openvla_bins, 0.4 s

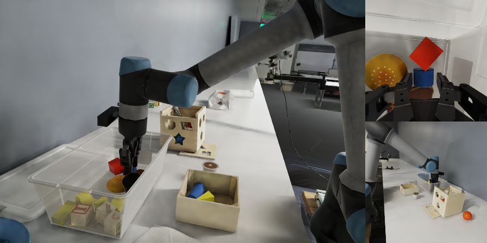R -148 127 687, -12 93 36, 12 -34 93, 41. Camera 361, 7 -95 -29

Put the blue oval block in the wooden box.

128 128 128 128 128 128 122
